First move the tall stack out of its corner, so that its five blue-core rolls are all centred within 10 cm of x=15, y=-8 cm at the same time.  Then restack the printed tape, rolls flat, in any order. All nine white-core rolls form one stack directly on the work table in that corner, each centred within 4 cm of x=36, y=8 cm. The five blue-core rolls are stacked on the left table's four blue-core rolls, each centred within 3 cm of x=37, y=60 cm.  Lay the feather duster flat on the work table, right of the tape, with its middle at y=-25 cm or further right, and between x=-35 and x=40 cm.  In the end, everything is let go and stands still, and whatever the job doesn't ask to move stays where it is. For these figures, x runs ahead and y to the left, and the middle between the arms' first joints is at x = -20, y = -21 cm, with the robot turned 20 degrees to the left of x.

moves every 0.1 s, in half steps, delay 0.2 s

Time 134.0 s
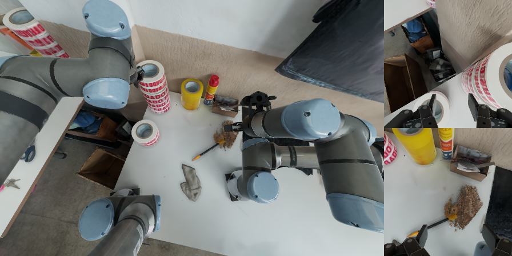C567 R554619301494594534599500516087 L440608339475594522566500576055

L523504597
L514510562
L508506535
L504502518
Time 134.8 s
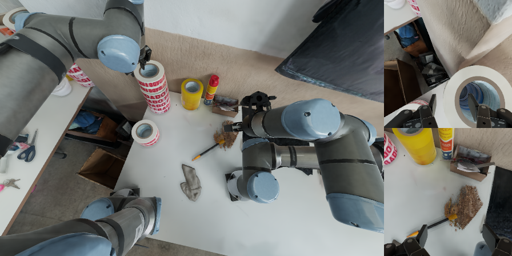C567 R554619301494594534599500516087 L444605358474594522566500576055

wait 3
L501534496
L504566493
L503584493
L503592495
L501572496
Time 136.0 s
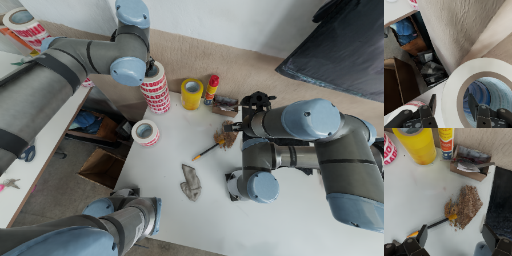C567 R554619301494594534599500516087 L445617358474594522566500576055

L500496500
L499478486500500500460
L498458474500500500466
L490450429500500500466
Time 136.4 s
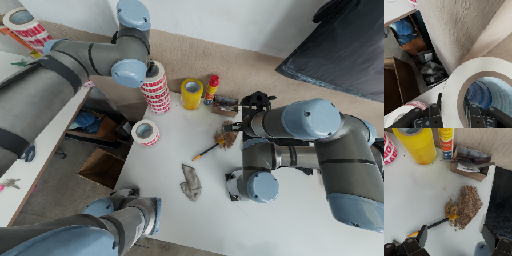C567 R554619301494594534599500516087 L445618358474594522566500576035

L480446386502500500466
L469460341
L462474308
L461498304
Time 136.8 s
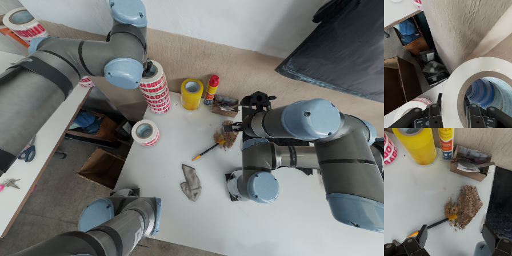C567 R554619301494594534599500516087 L444612350474594522566500576035

L462520308
L466568333
L471610355
L474652379
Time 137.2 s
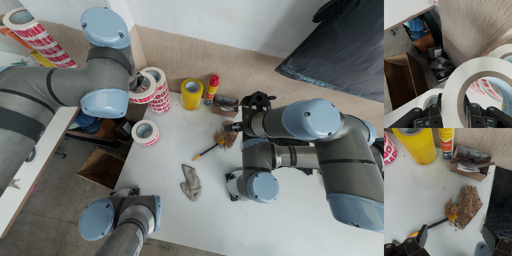C567 R554619301494594534599500516087 L439611328474594522565500576035

L478680394
L480696406
L482704414
L486678429
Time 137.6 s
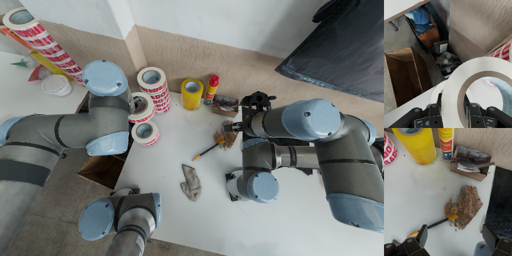C567 R554619301494594534599500516087 L436627312474594522565500576035

L488650441
L492602459
L494564475
L497534486
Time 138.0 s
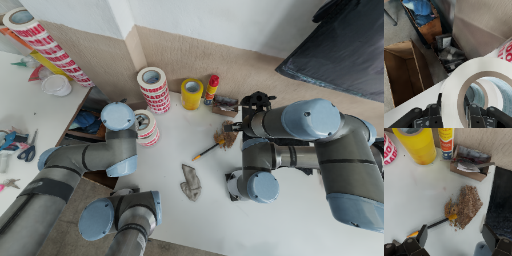C567 R554619301494594534599500516087 L434649303474594523565500576035

L499516494
L500508498
hold
hold
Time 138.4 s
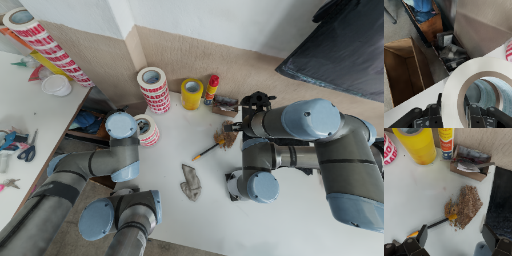C567 R554619301494594534599500516087 L434654301474594523565500576035

hold
hold
hold
hold
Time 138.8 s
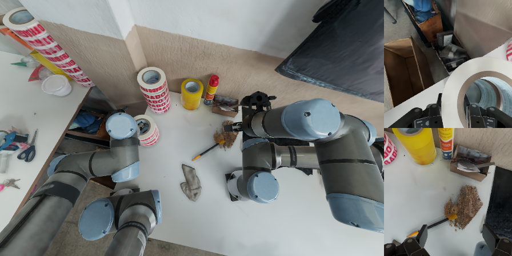C567 R554619301494594534599500516087 L434655301474594523565500576035

L500510500
L500522500
L500528500
L500530498
L500526498
L500520498
L500514500500500500520
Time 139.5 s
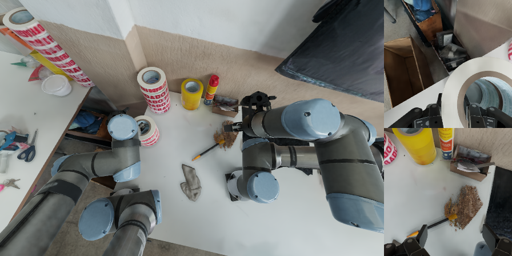C567 R554619301494594534599500516087 L434658301474594523566500576035

L500508500500500500520
L500506500500500500520
L500502500500500500520
L500472500500500500519
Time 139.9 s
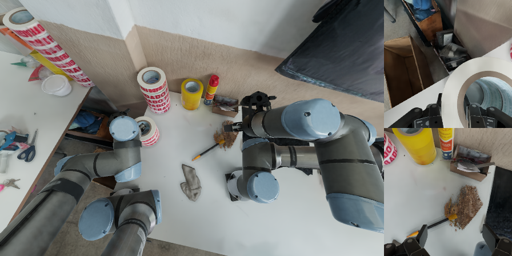C567 R554619301494594534599500516087 L433660301474594523566500576035

L500440500
L503402520
L508372541
L517354580
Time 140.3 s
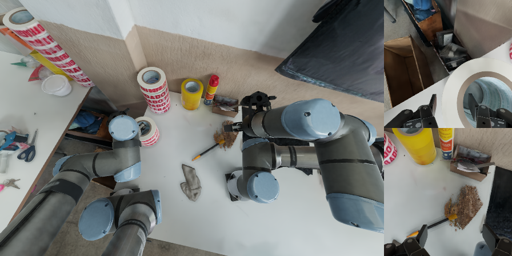C567 R554619301494594534599500516087 L433657301474594523566500576054

L525344615
L529342645
L534344663
L537348676
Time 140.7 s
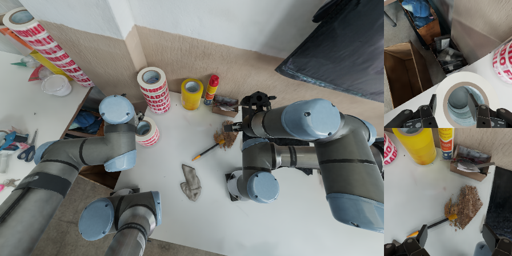C567 R554619301494594534599500516087 L435641309475594523566499576054

L538354684
L540382692
L542410700
L539448676
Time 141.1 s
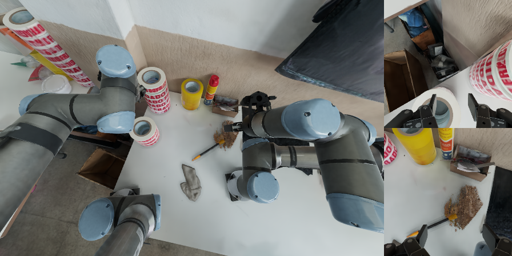C567 R554619301494594534599500516087 L439623330475594523566499576054

L533478652
L524494603
L515502564
L508502535
